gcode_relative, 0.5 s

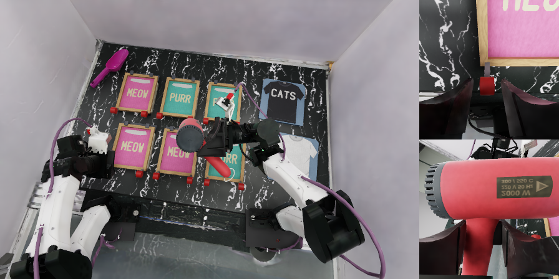R 195 -16 268, -13 99 6, 47 12 -88, 54. L 152 345 57, 31 -2 -95, -7 -100 0, 47. Camera 38 -43 856, 30 0 -95, 4 -100 1

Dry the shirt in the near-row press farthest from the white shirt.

T1 G91 G1 X0.0 Y0.0 Z0.0 A0.0 B0.0 C0.0 S34.5
T2 G91 G1 X0.0 Y-0.6 Z0.1 A-0.2 B-0.2 C-0.1 S47.8
